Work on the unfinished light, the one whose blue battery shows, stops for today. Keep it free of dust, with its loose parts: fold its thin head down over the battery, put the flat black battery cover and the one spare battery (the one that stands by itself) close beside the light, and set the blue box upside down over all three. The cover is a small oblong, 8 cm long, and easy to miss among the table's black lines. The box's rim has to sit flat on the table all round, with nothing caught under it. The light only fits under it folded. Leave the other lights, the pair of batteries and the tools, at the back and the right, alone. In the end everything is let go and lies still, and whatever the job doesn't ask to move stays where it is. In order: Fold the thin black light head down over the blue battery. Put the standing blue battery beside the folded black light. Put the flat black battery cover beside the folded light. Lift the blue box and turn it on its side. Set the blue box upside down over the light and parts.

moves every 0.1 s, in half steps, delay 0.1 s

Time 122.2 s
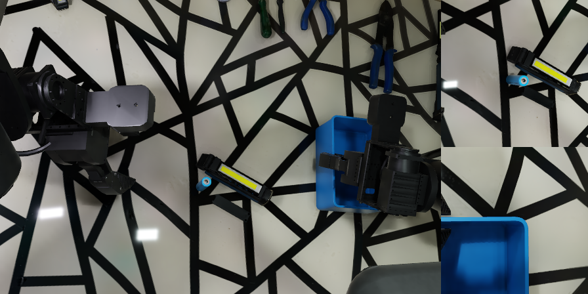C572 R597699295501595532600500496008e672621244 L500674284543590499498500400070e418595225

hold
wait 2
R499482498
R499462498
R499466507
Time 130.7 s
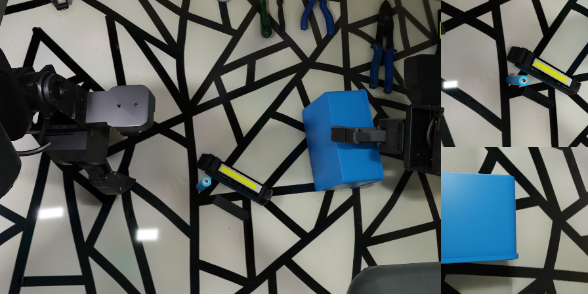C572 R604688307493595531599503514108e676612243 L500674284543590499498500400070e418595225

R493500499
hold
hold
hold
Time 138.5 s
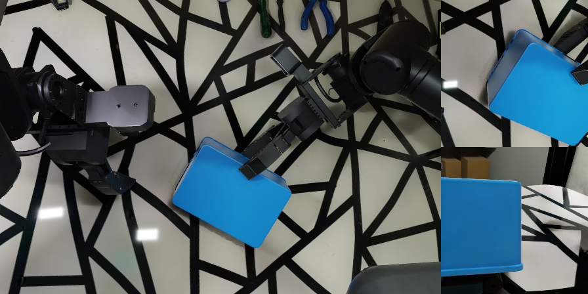C572 R546694284433543439520589541095e639624277 L500674284543590499498500400070e418595225

R496528496499500498509
R496518491499500498508
R498516496
R502518499
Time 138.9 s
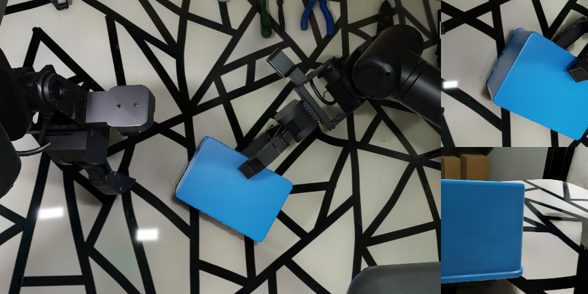C572 R546698284433543439521589541104e637625277 L500674284543590499498500400070e418595225

R503518501
R502516499
R501510497
R501512497
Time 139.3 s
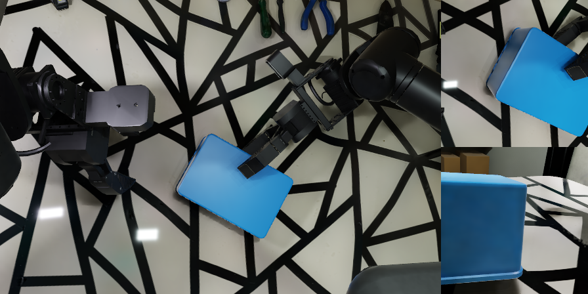C572 R546701284433543440521589541105e636626277 L500674284543590499498500400070e418595225

R500514500
R501514497
R501508497
R501506497
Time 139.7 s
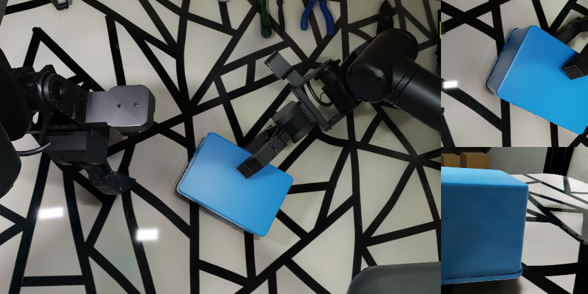C572 R546702285433543440521589541105e636627277 L500674284543590499498500400070e418595225

R499504498
R499504498
R501504497
R501502497
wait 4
R504502504
R507504510
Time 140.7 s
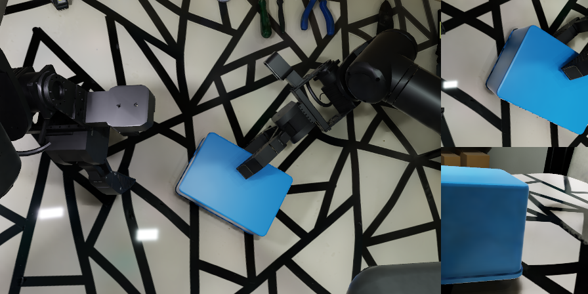C572 R546703284433543439520589541105e635627277 L500674284543590499498500400070e418595225

R511504517
R515506526
R518506536
R520506539
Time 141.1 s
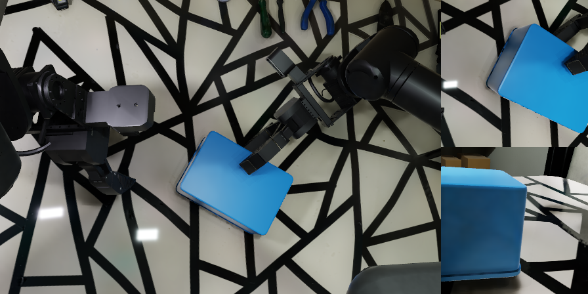C572 R548702287433542439519590540104e635626278 L500674284543590499498500400070e418595225

R538478550
R555450557502504499500
R554426558502514499500
R544420547501520497500
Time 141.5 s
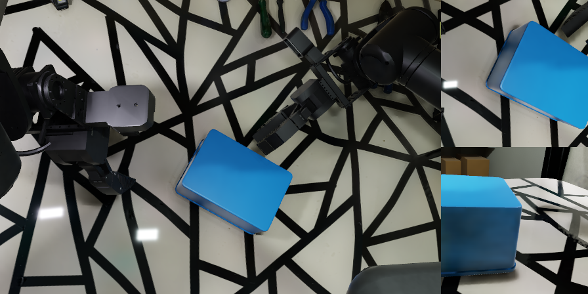C572 R556696296432542440521590539104e636621280 L500674284543590499498500400070e418595225

R538408544503522501500
R537404542503522501500e558472478
R525442528503514501500e531488487
R504478512
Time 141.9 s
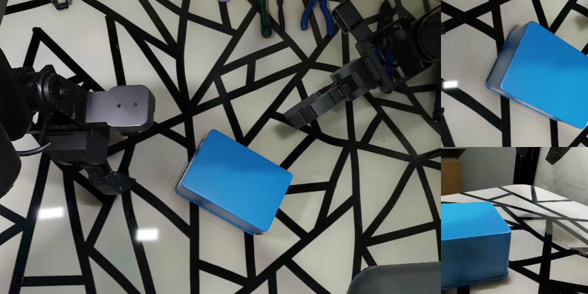C572 R564680304424543451528589536104e647615277 L500674284543590499498500400070e418595225

hold
hold
hold
hold
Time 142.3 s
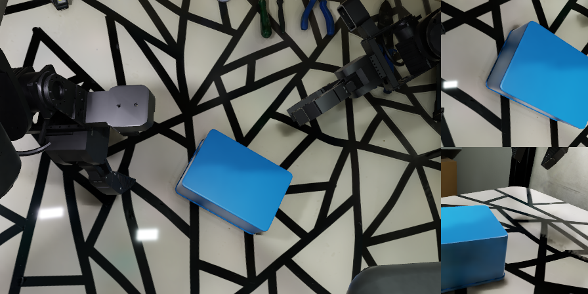C572 R564679304424543452527589536104e648615277 L500674284543590499498500400070e418595225

hold
hold
hold
hold
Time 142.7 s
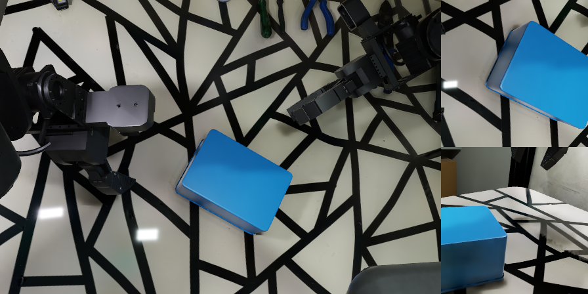C572 R564678304423543452527589536104e648615277 L500674284543590499498500400070e418595225

hold
hold
hold
hold
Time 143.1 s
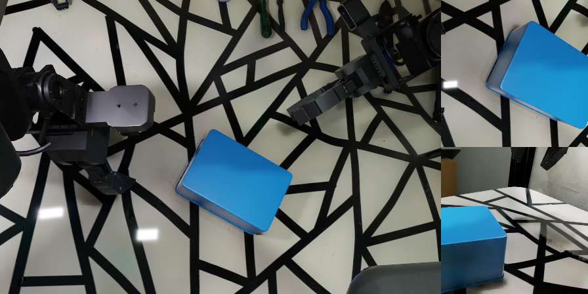C572 R564678304423543452527589536104e648615277 L500674284543590499498500400070e418595225

hold
hold
hold
hold
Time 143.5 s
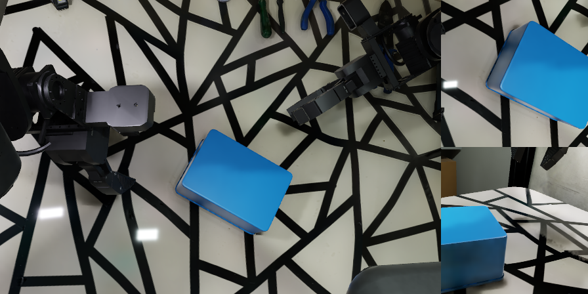C572 R564678304423543452527589536104e648614277 L500674284543590499498500400070e418595225

done
